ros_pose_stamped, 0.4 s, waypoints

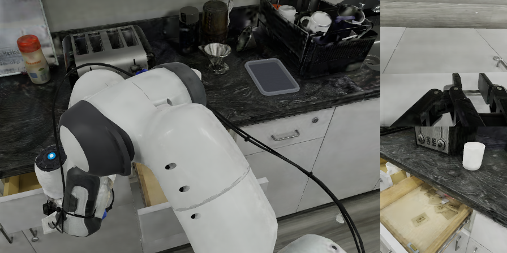R 540 330 -130, 23 8 -97, -3 100 8, 29. Camera -114 160 773, 70 -22 -68, -30 -95 0
pose: {position: {x: 0.5396, y: 0.3303, z: -0.1302}, orientation: {x: -0.012, y: 0.992, z: 0.041, w: 0.115}}
gripper: {position: 0.0290}

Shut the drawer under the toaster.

pose: {position: {x: 0.6302, y: 0.3319, z: -0.1398}, orientation: {x: 0.021, y: 0.978, z: 0.136, w: 0.156}}
gripper: {position: 0.0292}
